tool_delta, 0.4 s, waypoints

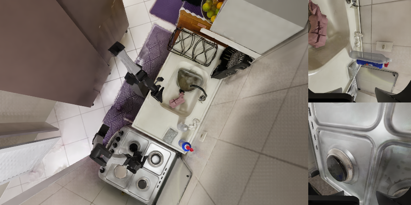R -88 1421 -320, 50 85 -16, -79 53 31, 73. L 39 1219 136, 72 37 -59, 28 -93 -25, 74. Camera 1466, 0 99 10, 100 0 0

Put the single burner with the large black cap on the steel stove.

R491404424511502497501 L500500500500500500500
